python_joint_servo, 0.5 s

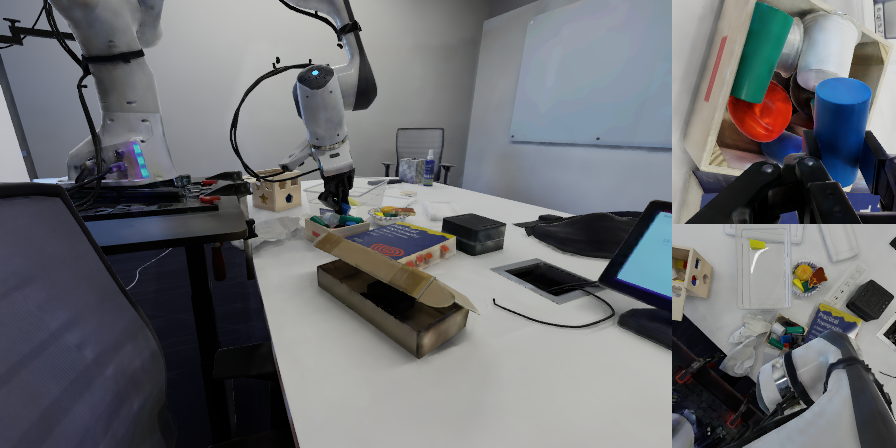R joints -18 35 1 -134 93 153 -51, 454 -92 109, 33 39 -86, 76 44 48, 29. Camera 143 -812 315, 36 88 -31, 93 -38 0
arm.servo_j([-0.321, 0.605, 0.018, -2.336, 1.616, 2.674, -0.898])
arm.gripper.move(0.029)

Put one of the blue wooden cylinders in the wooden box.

arm.servo_j([-0.309, 0.508, 0.018, -2.412, 1.574, 2.673, -0.834])
arm.gripper.move(0.001)
